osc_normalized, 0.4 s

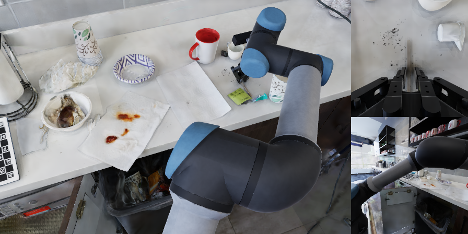R 777 -461 22, 20 0 -98, 3 -100 1, 16. Camera 151 8 759, 57 -19 -80, -31 -95 0

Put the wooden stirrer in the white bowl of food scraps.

[-0.022, 0.023, 0.028, 0.000, 0.000, 0.000, 0.99]
